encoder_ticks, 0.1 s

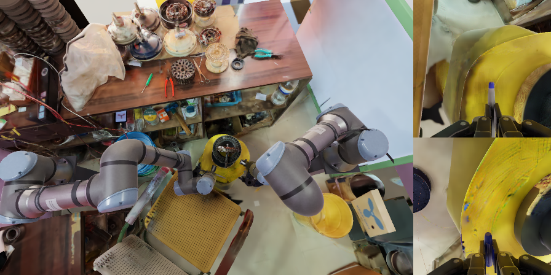R joints 31 -159 -134 16 64 -30, 52 -281 -282, 43 13 -90, 39 87 31, 11. L joints -176 -165 -77 -17 108 -148, -2 -69 -283, 33 -16 -93, 83 -41 36, 7. Camera -178 -29 962, 31 -1 -95, -6 -100 0
2404,240,520,2232,2778,1706,11,41,175,1172,1850,3280,359,7

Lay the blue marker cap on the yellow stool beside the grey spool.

2397,227,527,2239,2778,1698,0,44,166,1180,1852,3279,362,0
